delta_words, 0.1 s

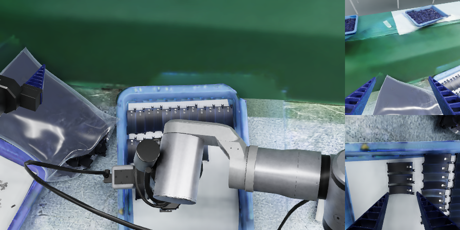R -18 1117 144, -17 98 -1, -3 0 100, 56. L -270 891 324, 28 55 79, 94 -1 -33, 103. Camera 1156, 0 97 25, 100 0 0

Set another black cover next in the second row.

R left 1 down 1 near 3 tipaway 0 close 1
